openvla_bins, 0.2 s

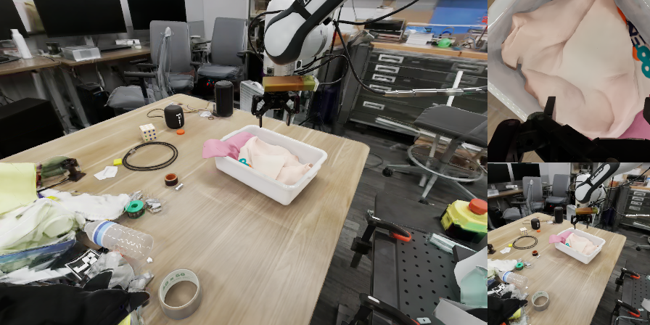R 99 -119 766, -1 82 57, -99 5 -9, 84. Camera 540, 2 -82 -58

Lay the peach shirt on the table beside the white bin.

131 143 146 128 128 128 222
